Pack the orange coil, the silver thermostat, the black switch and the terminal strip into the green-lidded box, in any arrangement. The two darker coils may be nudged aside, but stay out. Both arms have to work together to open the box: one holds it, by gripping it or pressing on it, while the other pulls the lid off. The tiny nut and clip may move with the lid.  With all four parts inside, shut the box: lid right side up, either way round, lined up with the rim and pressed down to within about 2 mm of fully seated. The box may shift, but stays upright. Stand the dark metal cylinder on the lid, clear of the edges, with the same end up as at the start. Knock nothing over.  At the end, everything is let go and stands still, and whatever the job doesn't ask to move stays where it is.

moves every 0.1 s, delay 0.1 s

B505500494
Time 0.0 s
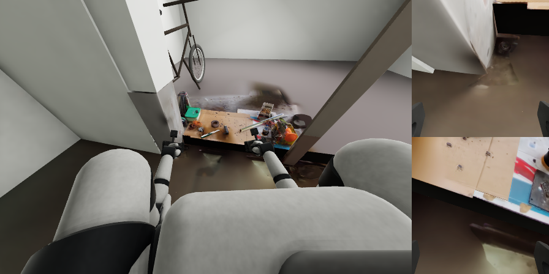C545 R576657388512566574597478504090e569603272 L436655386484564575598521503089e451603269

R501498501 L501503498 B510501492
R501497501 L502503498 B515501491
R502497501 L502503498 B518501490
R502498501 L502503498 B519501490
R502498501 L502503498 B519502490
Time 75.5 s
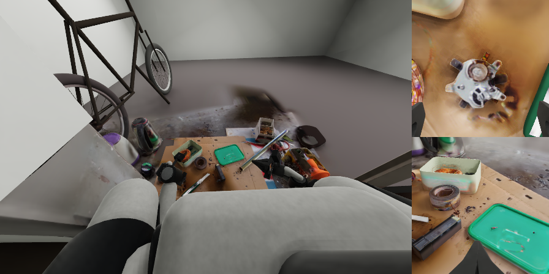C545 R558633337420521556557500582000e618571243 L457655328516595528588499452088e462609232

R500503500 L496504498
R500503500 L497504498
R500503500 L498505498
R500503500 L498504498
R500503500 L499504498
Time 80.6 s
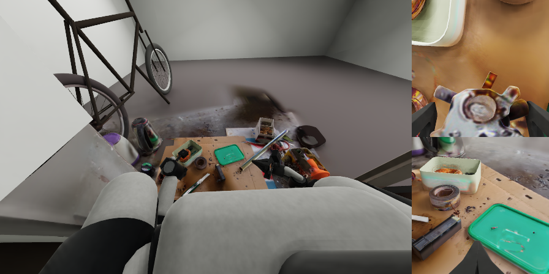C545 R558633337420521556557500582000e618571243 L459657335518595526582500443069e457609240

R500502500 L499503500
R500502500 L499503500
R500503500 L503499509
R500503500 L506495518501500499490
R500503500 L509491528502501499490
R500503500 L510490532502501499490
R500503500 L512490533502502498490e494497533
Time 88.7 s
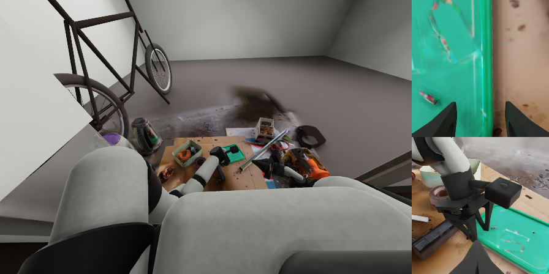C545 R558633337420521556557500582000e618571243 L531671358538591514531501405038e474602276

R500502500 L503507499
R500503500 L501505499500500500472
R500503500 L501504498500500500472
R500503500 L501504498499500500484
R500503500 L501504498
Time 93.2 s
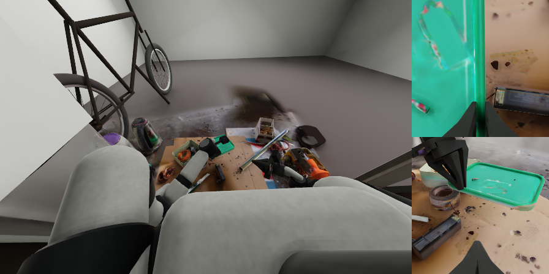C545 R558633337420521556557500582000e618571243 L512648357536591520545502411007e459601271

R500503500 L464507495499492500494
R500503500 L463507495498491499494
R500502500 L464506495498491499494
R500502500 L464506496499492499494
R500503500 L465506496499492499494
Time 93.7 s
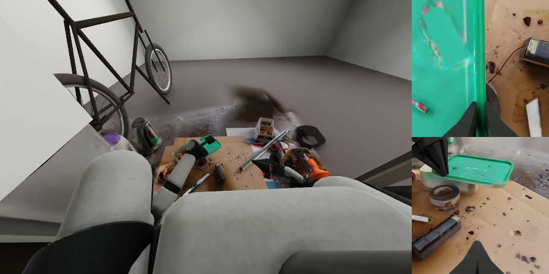C545 R558633337420521556557500582000e618571243 L491648356532591526560502420007e452603263

R500503500 L464507495499492500494
R500503500 L466506495499493499494
R500503500 L467506495499493499494
R500503500 L471506496499494499494
R500502500 L482506496499496499494
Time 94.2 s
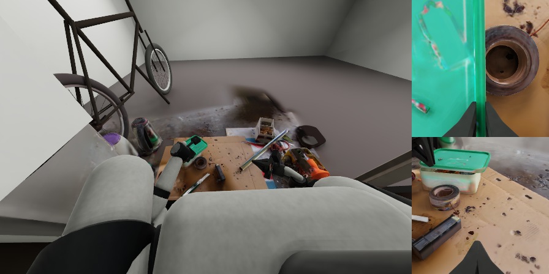C545 R558633337420521556557500582000e618571243 L473649355528591530570501429007e449603257

R500502500 L487510497499497499494
R500503500 L491513498
R500503500 L493513498500499499494
R500503500 L497514498
R500503500 L500513499
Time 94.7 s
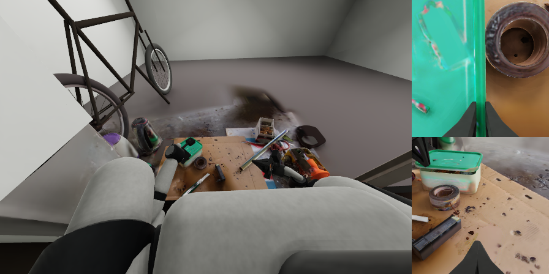C545 R558633337420521556557500582000e618571243 L468651354528591530572501431007e449604255

R500503500 L501511500
R500502500 L500511500
R500502500 L500512500
R500503500 L500511499
R500503500 L501511498
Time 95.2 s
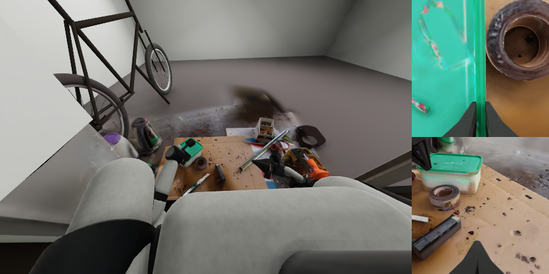C545 R558633337420521556557500582000e618571243 L468654355527591530572501431007e450605255

R500503500 L501512497
R500502500 L501512497
R500502500 L500511497
R500503500 L500508497
R500503500 L500508497
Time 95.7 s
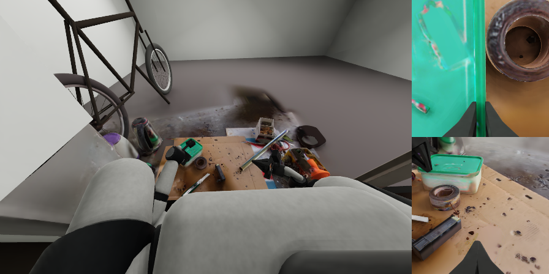C545 R558633337420521556557500582000e618571243 L468655355528591531572501431007e451605255

R500503500 L500508497
R500503500 L500508497
R500502500 L500508497
R500502500 L500508497
R500503500 L500508497
R500503500 L500508497
R500503500 L500508497
R500503500 L500508497
R500503500 L500508497
R500503500 L500507497
R500502500 L500507497
R500502500 L499505498
R500503500 L499502500
R500503500 L500502500499500500516
R500502500 L500502500500500500516
R500502500 L500503500500500500513
R500503500 L499502501
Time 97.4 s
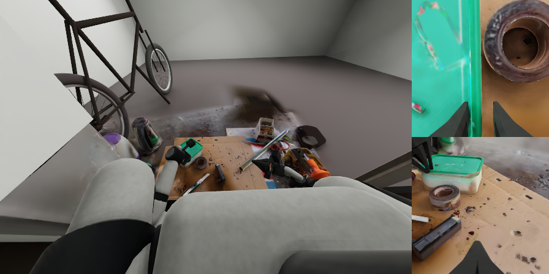C545 R558633337420521556557500582000e618571243 L469655355529591530572500431019e451605255

R500503500 L498502501
R500503500 L498502501
R500503500 L499502501
R500503500 L497494498
R500503500 L495486496
R500502500 L495475495500500500521
R500502500 L496469497500499500521
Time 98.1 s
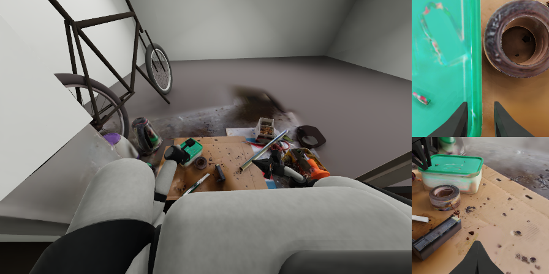C545 R558633337420521556557500582000e618571243 L468650353529591530572500431029e449604254

R500503500 L498480499500500501511
R500503500 L500492502
R500502500 L502501499
R500503500 L501502498
R500503500 L501502498
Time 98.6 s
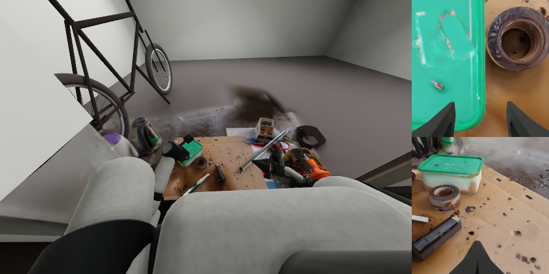C545 R558633337420521556557500582000e618571243 L467644354527591531572502431040e445602255

R500503500 L501502499
R500503500 L501502499
R500503500 L501502499
R500502500 L500503499
R500502500 L500502500
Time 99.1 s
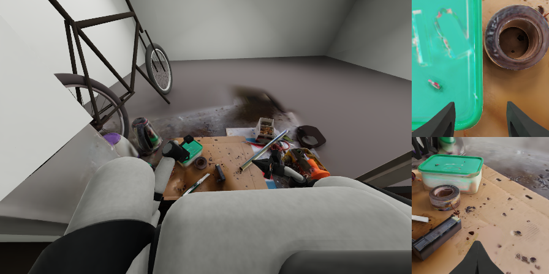C545 R558633337420521556557500582000e618571243 L467644353528591530572501431040e446603256

R500503500 L500502500
R500503500 L500502500
R500502500 L500503500
R500503500 L506506499499500500500e503504502
R500503500 L523514496497500501500e510505507
R500503500 L545520491495502502500e517506512
R500502500 L556519490495503504500e522506515
R500502500 L549511493498503505500e521505515
R500503500 L532505498500502504500e515504511
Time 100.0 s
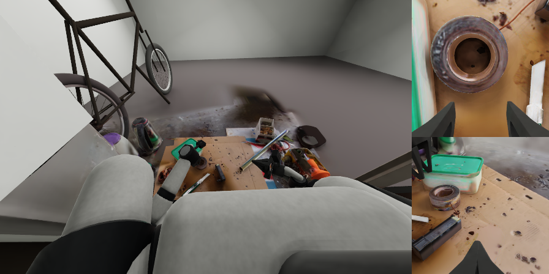C545 R558633337420521556557500582000e618571243 L488652347524595521569498428040e451604259

R500503500 L511502502e506503505
R500503500 L500501504
R500503500 L499501503
R500502500 L498502503
R500502500 L498502503
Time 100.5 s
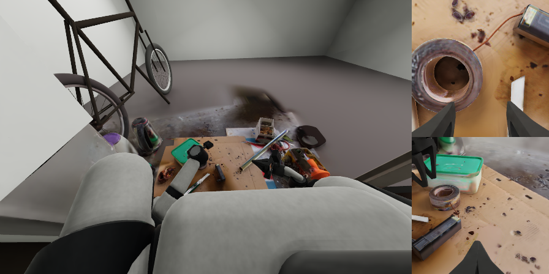C545 R558633337420521556557500582000e618571243 L491652348523595521569499427040e454604261

R500503500 L498502503
R500503500 L499502502
R500503500 L499502502
R500503500 L499502501
R500503500 L500502501
R500502500 L500503500
R500502500 L500503500
R500503500 L500503499
R500503500 L500503499
R500503500 L500503500
R500503500 L501508501
R500503500 L502513502500499499500
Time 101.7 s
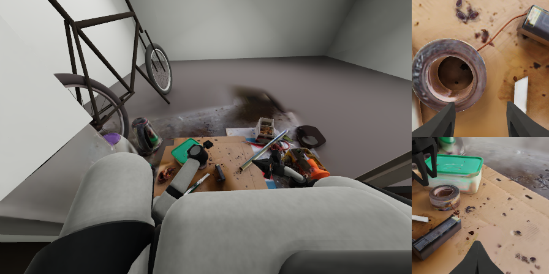C545 R558633337420521556557500582000e618571243 L490652348522595522569500428040e455604261

R500502500 L505520505500497499500
R500502500 L509528504499497499500
R500503500 L511530504499497498500
R500503500 L510528504500497498500e527510495
R500502500 L509523503
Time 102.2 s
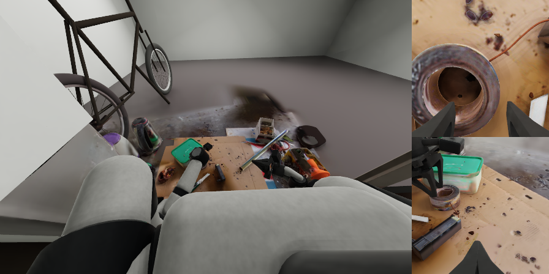C545 R558633337420521556557500582000e618571243 L491662352520595523573501432040e463606261

R500503500 L508519502
R500503500 L504513503
R500502500 L504509502
R500502500 L505506500500500499460
R500503500 L504504499500500499460
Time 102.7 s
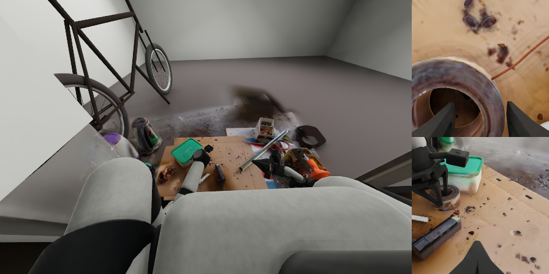C545 R558633337420521556557500582000e618571243 L493668353520595524574501433025e468608261

R500503500 L502504499500500499474
R500503500 L501504499500500500482
R500503500 L500504499500500500482
R500503500 L501504499500501500482
R500503500 L502498497
R500502500 L504493496
R500502500 L505480496
